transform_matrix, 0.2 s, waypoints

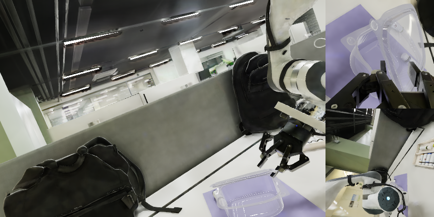R 477 117 97, 40 77 -50, 82 -5 57, 35. Camera 51 592 415, 88 -47 -6, -46 -81 -37
matrix: -0.411 0.819 0.401 0.477 0.640 -0.054 0.766 0.117 0.649 0.571 -0.502 0.097; gripper: 0.035

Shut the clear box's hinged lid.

matrix: -0.409 0.820 0.400 0.466 0.639 -0.055 0.767 0.108 0.651 0.570 -0.501 0.096; gripper: 0.036
